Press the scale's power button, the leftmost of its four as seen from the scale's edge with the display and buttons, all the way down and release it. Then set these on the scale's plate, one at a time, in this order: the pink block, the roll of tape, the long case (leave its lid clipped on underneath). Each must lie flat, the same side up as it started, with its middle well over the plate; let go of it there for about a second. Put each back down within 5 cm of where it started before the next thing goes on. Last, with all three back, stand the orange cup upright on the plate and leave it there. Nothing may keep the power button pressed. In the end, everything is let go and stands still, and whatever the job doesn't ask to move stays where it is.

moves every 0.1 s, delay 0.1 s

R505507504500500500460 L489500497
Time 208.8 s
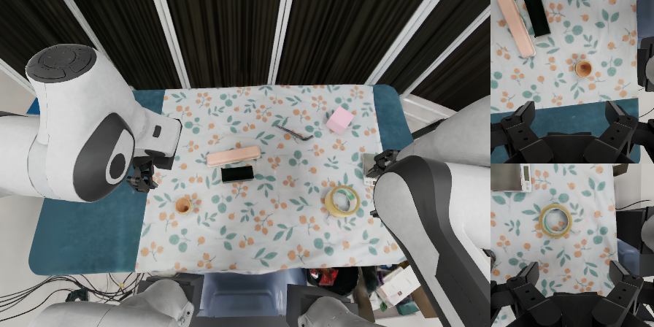C569 R576636286499600498490497401085e563550171 L451635302500600500486500401085e438550184

R510515508500500500460 L478500494
R521530517500500500460 L457500488
R527539522500500500460 L446500484
R532545526501500499460 L437500481
R533547527501501499460 L435500481
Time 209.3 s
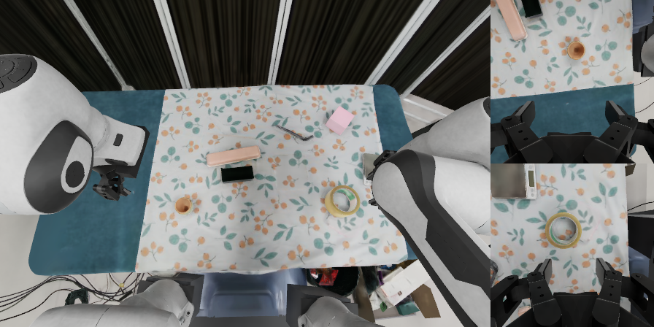C569 R585649293499600498489498401050e565546183 L433635297500600500487500401085e439553178

R534547528501501499460 L434500481
R534547529500500500465 L435501481
R534546529500500500474 L435500481
R533546529501501500483 L435499482
R530543526501500500493 L438500484
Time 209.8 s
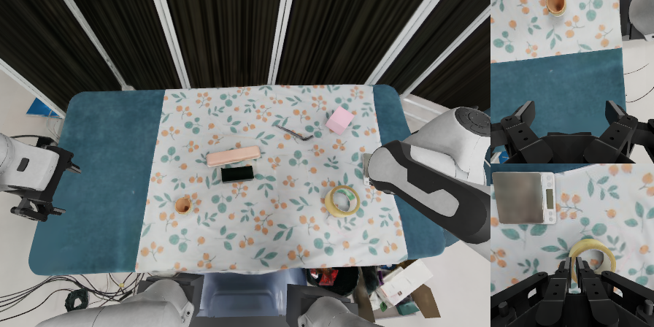C569 R602673307500600499488499401004e571543215 L400635286500600501487501401085e441555174

R527540524 L442501485
R519528518 L458501490
R514518513 L470500493
R506507505 L488500498
R502501502 L495500500
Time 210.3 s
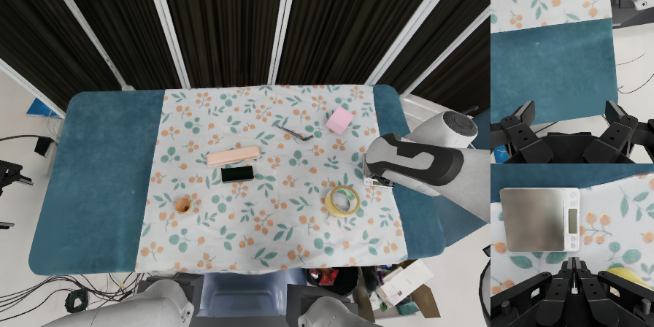C569 R612689316500600499488499401001e577549237 L377635280500600500487500401085e440553178

hold
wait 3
R499513499500501500499
R499525498
R500532498500502500499
R501529500
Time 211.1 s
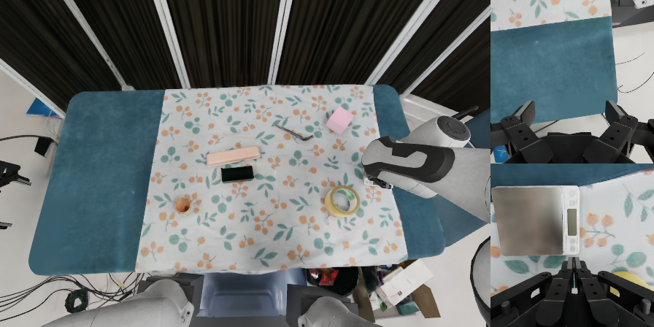C569 R612695315500600499487499401001e578551241 L377635280500600500487500401085e439552179

R501517502
R501511502
R500507501
R501505501
R501504501
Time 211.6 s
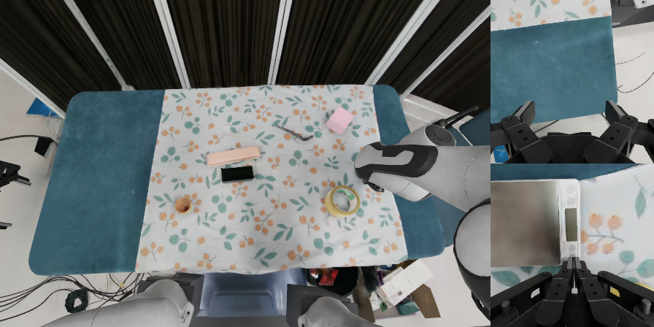C569 R612703315500600499486499401001e579554247 L377635280500600500487500401085e439552179

R501504501
R500504501
R500505501
R500504501
R500504501
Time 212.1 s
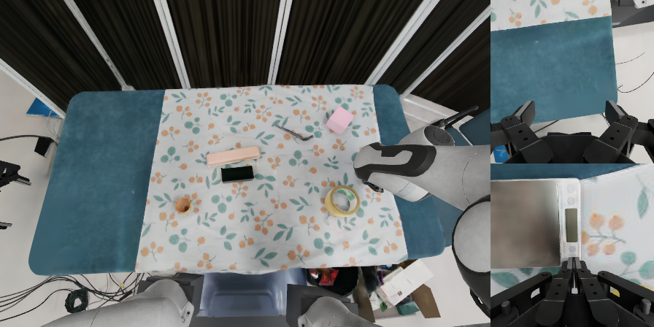C569 R612704315500600499486499401001e579554246 L377635280500600500487500401085e439552179

R500504501
R500504501
R500504500
R500504500
R500504500
R500504500
R500504500
R500504500
R500504500
R500504500
R500504500
R500493500
R500482500
R500462500500500499540
R500450499500500499540
R497457510500503500540
R494468521499506500540
R489486544499510500540
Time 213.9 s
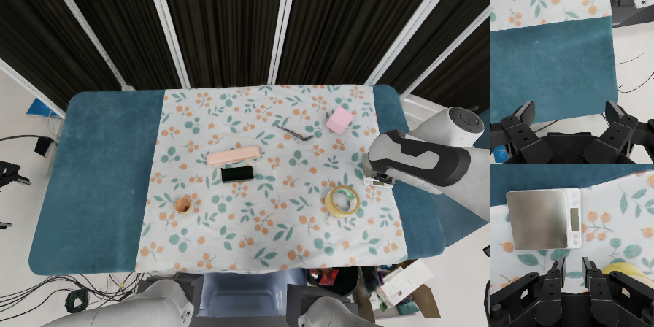C569 R612684318500600500483500401026e576549236 L377635280500600500486500401085e439552179

R485493558499514499540
R484502566499516500540
R485506565499517500537
R485506565500517500528
R485506565499517500519
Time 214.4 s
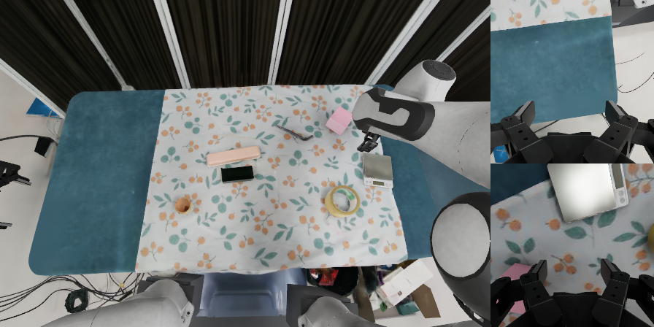C569 R603683348500600500457500410070e574557252 L377635280500600500486500401085e439552179

R485506560499514500510
R488506557499512500500
R492504541500508500500
R494503529499504500500
R498501512
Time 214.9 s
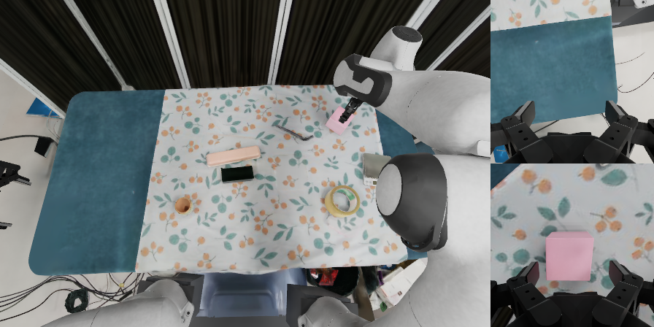C569 R596685375500600500439499421085e572572269 L377635280500600500486500401085e439552179

R500500504
hold
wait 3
R501509498500501499500
R502518497
R502529498500502499500
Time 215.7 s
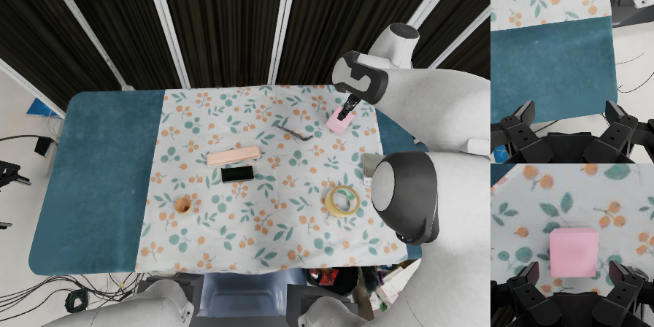C569 R596687376500600499438499422085e572575271 L377635280500600500486500401085e439552179

R502533500
R500526502
R500518502
R500510502501500501460
R500508501501500501460
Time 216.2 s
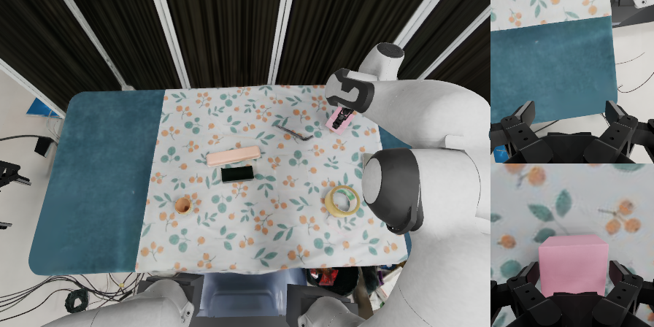C569 R596700376501600499437499423083e572580274 L377635280500600500486500401085e439552179

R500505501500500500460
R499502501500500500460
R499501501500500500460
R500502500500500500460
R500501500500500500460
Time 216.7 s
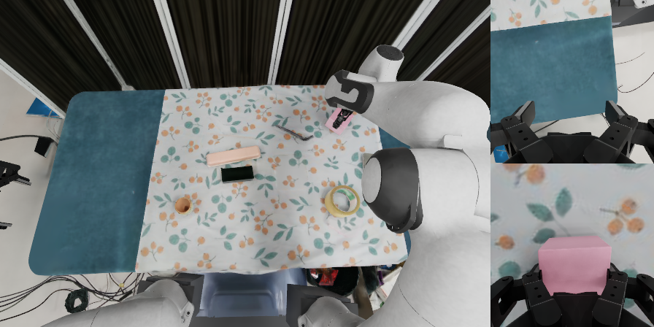C569 R596701376500600499436500423062e573580274 L377635280500600500486500401085e439552179

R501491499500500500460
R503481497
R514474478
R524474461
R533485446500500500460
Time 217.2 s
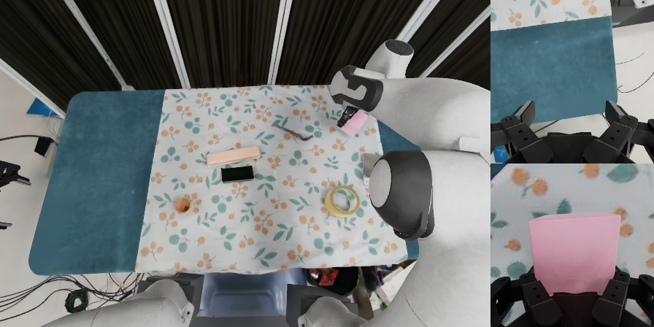C569 R600694371500600499436499423061e573575270 L377635280500600500486500401085e439552179

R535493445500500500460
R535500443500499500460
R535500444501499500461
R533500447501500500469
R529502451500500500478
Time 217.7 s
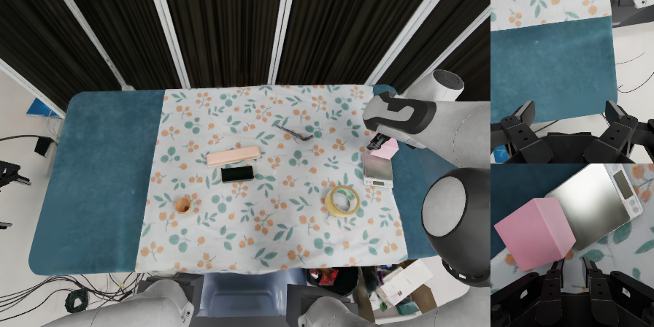C569 R619691343500600499436499423018e579561256 L377635280500600500487500401085e439552179

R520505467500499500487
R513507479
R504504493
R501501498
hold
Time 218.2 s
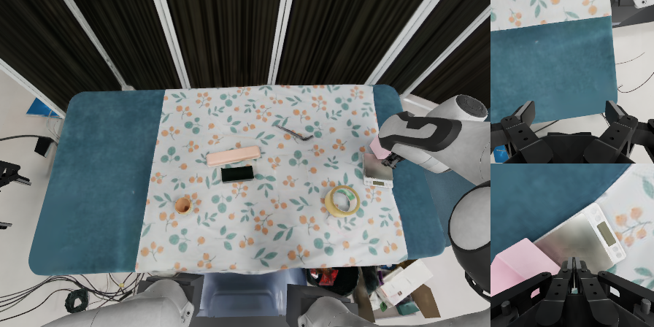C569 R627693329500600499436499423001e581557251 L377635280500600500487500401085e439552179

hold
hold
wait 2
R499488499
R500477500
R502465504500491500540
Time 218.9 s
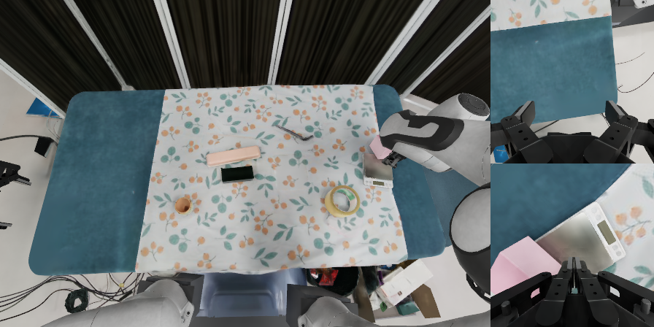C569 R627691330500600499437499423001e581557250 L377635280500600500487500401085e439552179

R505464509500481499540
R509478520500472500540
R511492526499467500540
R513504531499465500540
R514506533500465500540
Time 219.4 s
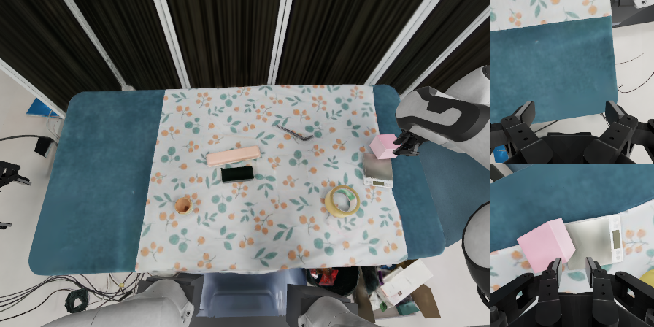C569 R630678338500600500478500403035e582555248 L377635280500600500487500401085e439552179

R512505529500473500540
R512505524500480500537
R506505513500490500528
R502502505500498500519
R500499498499501500510
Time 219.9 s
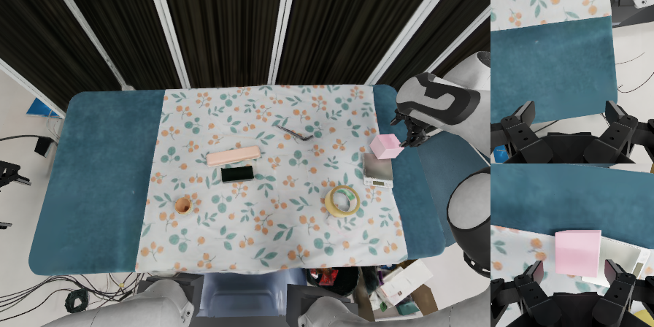C569 R634681350500600500515500401079e587563256 L377635280500600500487500401085e439552179

hold
hold
hold
hold
hold
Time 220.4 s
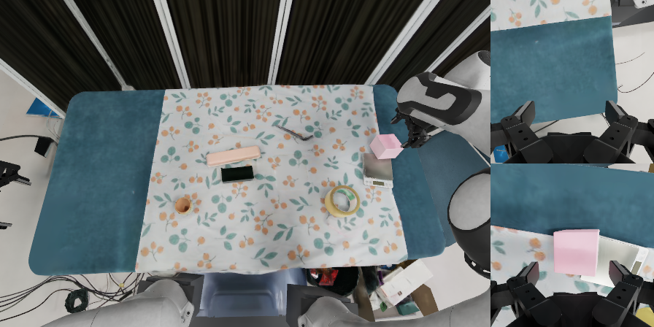C569 R634681349500600499514499401085e587563257 L377635280500600500487500401085e439552179

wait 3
R501511502491500501500
R502521504482501503500
R502531504481501503500
R502532500485501502500
R501525492493501501500
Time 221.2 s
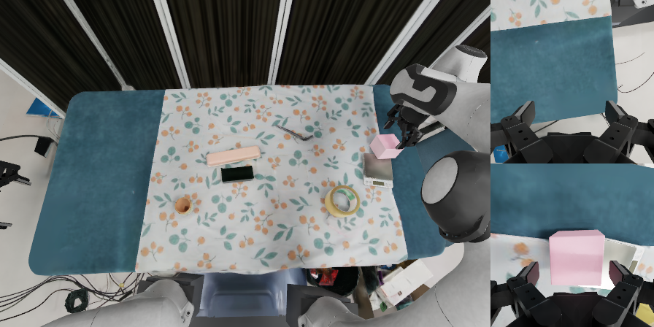C569 R634691350497598478514479403085e589574266 L377635280500600500487500401085e439552179

R500518494
R499512496501500500460
R498509495500500500460
R499504499500500500460
R500501500500500500460
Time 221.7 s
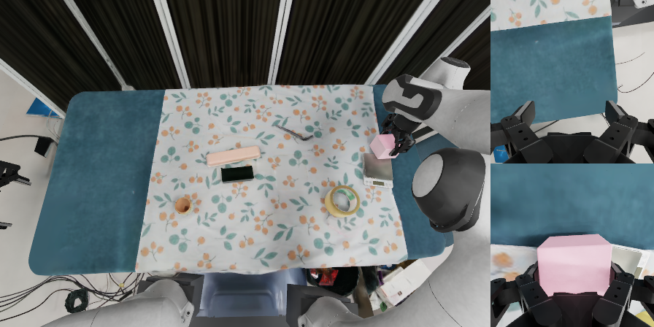C569 R634699347497597474513475404068e590578270 L377635280500600500487500401085e439552179

R500500500500500501460
R500500500500500501460
R500500500500500501460
R499500500500500500460
R499491499
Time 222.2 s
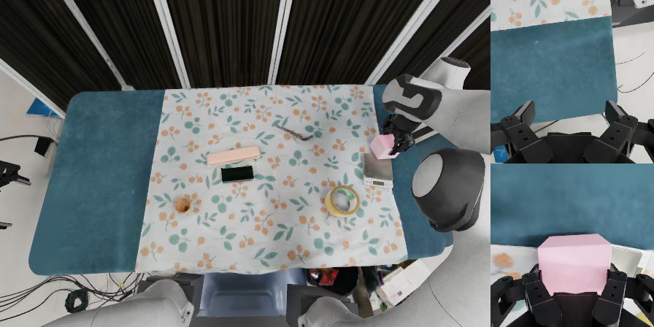C569 R635699347497597474513475404062e590578269 L377635280500600500487500401085e439552179

R499482498
R494477486505500500490
R490480475509500499490
R484493461516500498490
R481500458521500496490
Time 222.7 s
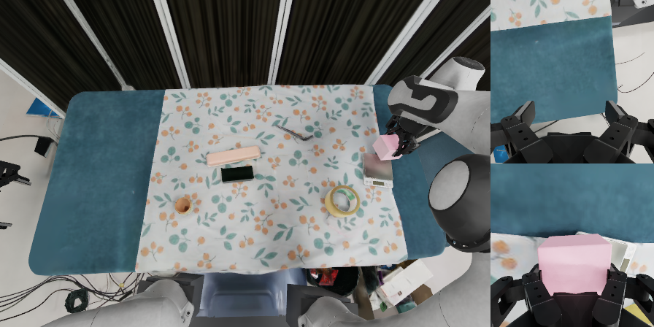C569 R632691341497598483513483402062e588568262 L377635280500600500487500401085e439552179

R484507467515500497490
R489509476506499499490
R498505497
R501501502
hold
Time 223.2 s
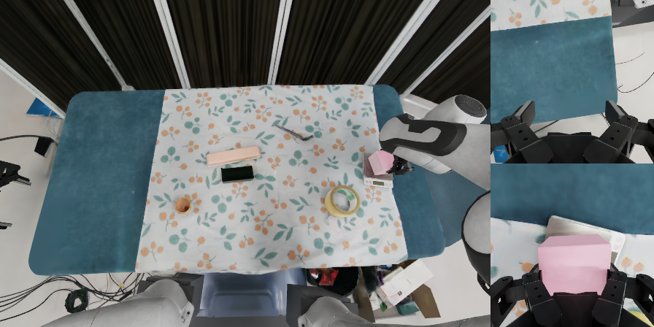C569 R627694330500600499513499401062e585557250 L377635280500600500487500401085e439552179

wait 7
R500504499
R500509499
R500510500
R501509502
R501504502501500500524
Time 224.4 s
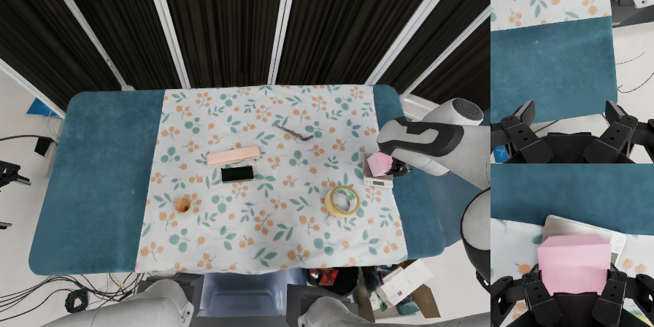C569 R627696329500600499513499401061e585558251 L377635280500600500487500401085e439552179

R501501502501500500524
R500501501500500500524
R500501500500500500518
R500501500500500500509
hold
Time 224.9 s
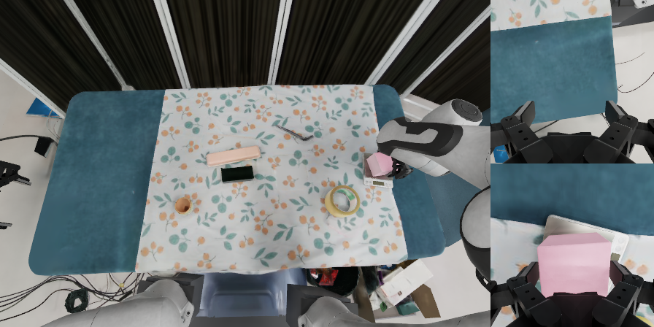C569 R627697329500600500513500401085e585558251 L377635280500600500487500401085e439552179

hold
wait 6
R500500500500500500460
R500500500500500500460
R500500500500500500460
R500500500500500500460
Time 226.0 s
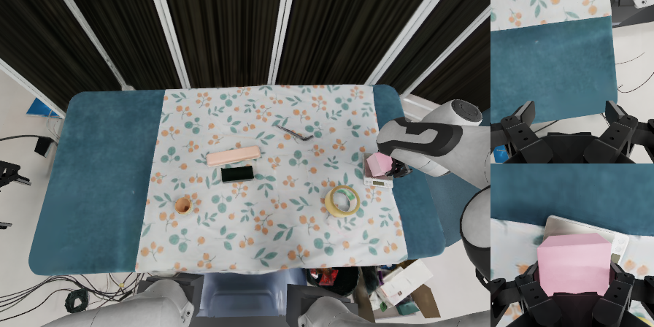C569 R627697329500600500513500401068e585558251 L377635280500600500487500401085e439552179

R500501500500500500460
R500501500500500500460
R498493502500500500460
R497486504500500500460
R488483518499495500490
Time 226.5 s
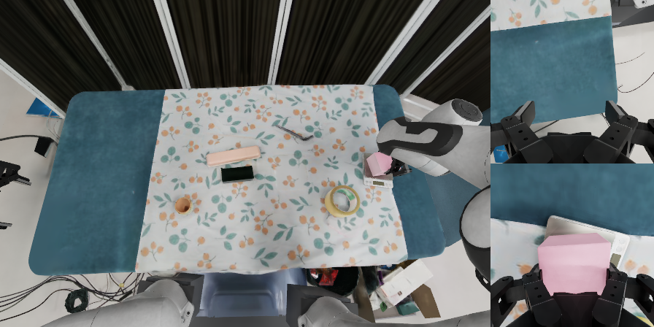C569 R627696330500600500513500401061e585559251 L377635280500600500487500401085e439552179

R481486530499490500490
R472494545500482500490
R470497550500476500490
R469498552500473500490
R469498552499471500490
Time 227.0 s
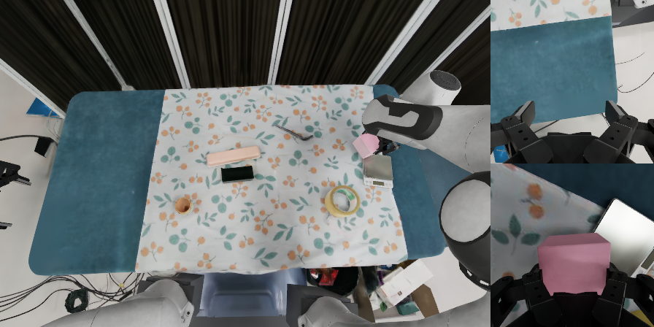C569 R613691349500600500543500410061e582562257 L377635280500600500487500401085e439552179

R470502551500473500490
R471506551500476499490
R477511542500484499490
R482514533499491500490
R493515517499497500490
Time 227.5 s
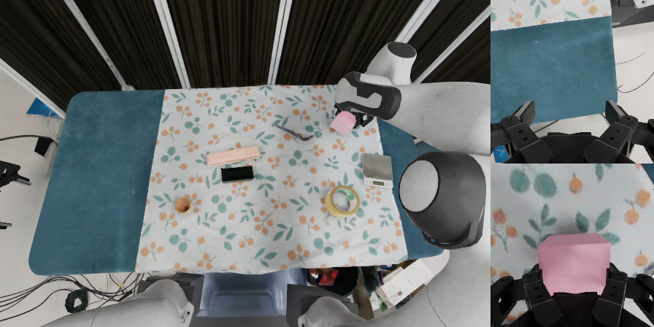C569 R597695373500600500576500435061e581574269 L377635280500600500487500401085e439552179

R499514508
R501509501
R501506501
R502502501501500500524
R502501501500500500524
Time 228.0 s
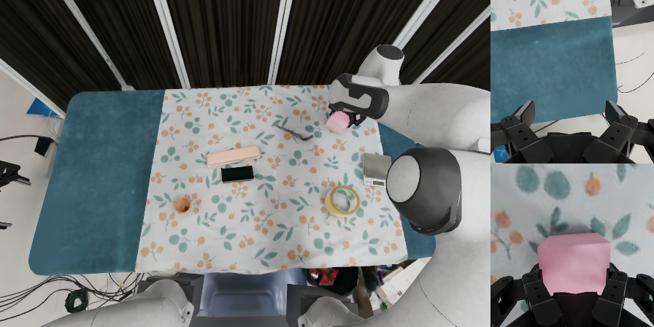C569 R596701376500600500577500436061e581580273 L377635280500600500487500401085e439552179

R501500500500500500524
R501499501500500500518
R501498501500500500509
R501498501
hold
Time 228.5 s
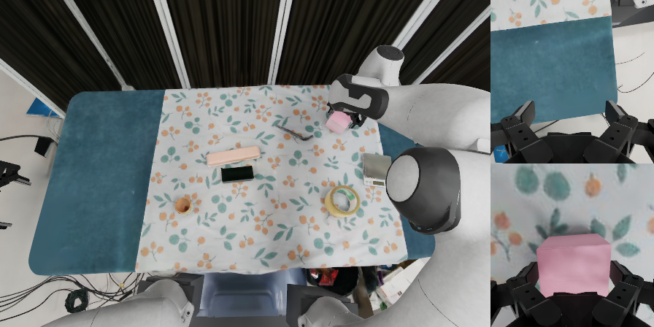C569 R596701376500600500577500436085e581580273 L377635280500600500487500401085e439552179

hold
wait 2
R500489500
R500478500
R498464493500500500460
R496461487500500500460
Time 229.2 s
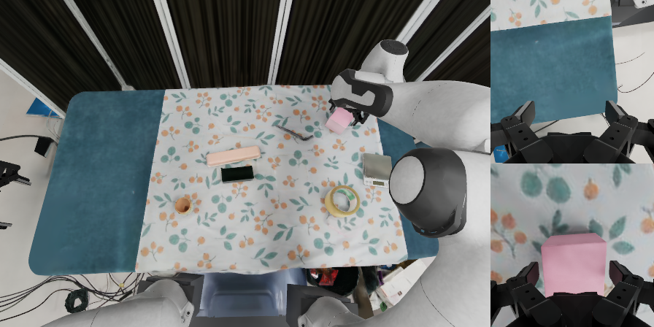C569 R597695376500600500577500436084e581577271 L377635280500600500487500401085e439552179

R490471464500500500462
R486481448500500500472
R483494434501501500481
R482497434502501500490
R482502433
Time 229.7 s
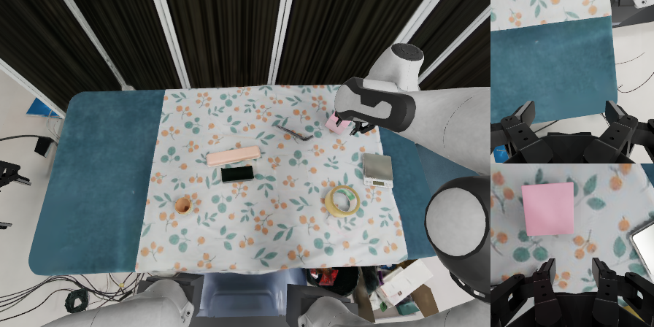C569 R591683354501600499577499436045e577559254 L377635280500600500487500401085e439552179

R482503434
R483502435
R483502435
R484501439
R485501443
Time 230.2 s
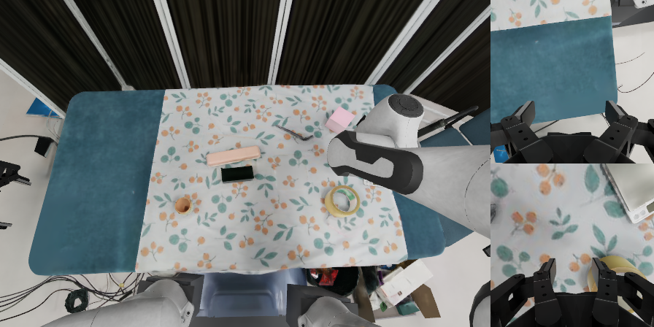C569 R582685320501600500577499436045e571547233 L377635280500600500487500401085e439552179

R489501459
R492501471
R496500489
R499500497
hold
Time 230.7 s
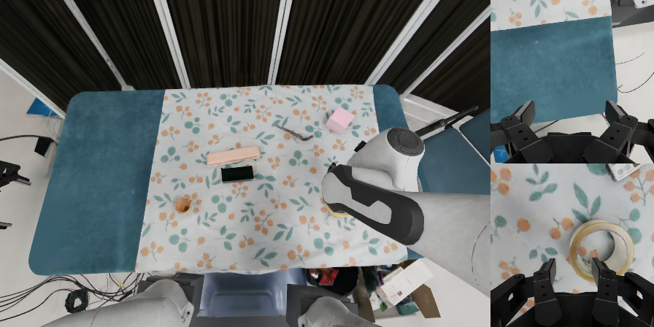C569 R579685304501600500577500436045e567543219 L377635280500600500487500401085e439552179

hold
hold
hold
R500509500
R500517500
R500528500
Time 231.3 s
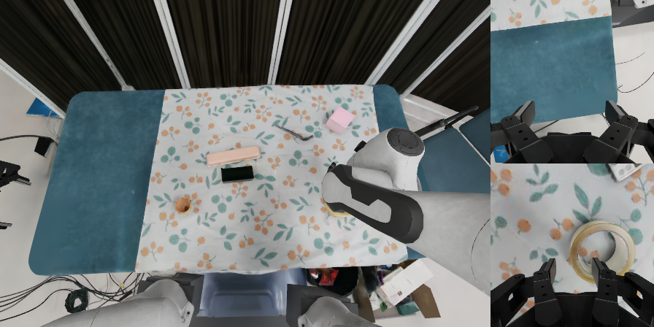C569 R578687304500600500577500436045e568544221 L377635280500600500487500401085e439552179

R500530501
R500524501
R501517501
R501509501500500500460
R501507501500500500460
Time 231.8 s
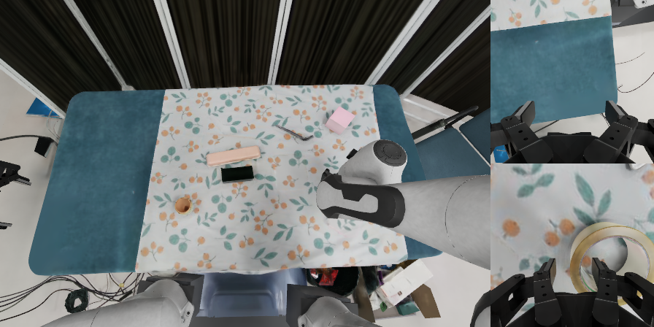C569 R578699304500600500577500436043e571547233 L377635280500600500487500401085e439552179

R500504501500500500460
R501501501500500499468
R501499500500500499477
R500499500500500500486
R500499500500500500486
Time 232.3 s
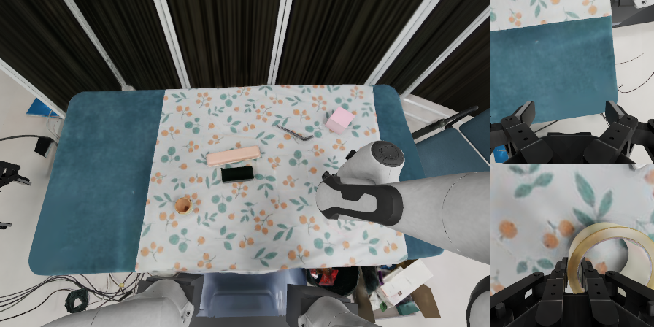C569 R579700304500600500577500436014e571548235 L377635280500600500487500401085e439552179

R500499500500500500486
R501490501
R503480502
R517474513
R530475523
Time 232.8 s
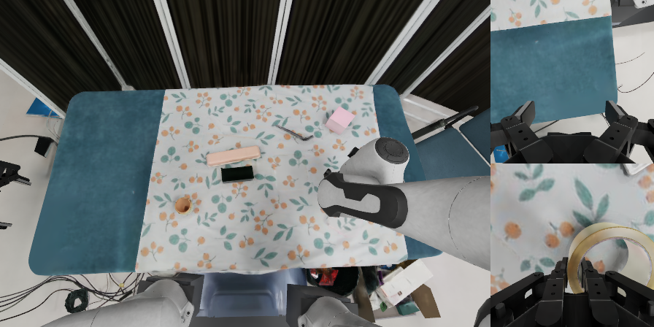C569 R580695305501600500577500436014e571547232 L377635280500600500487500401085e439552179

R545486535
R549494540
R549501542
R549502541
R546502537
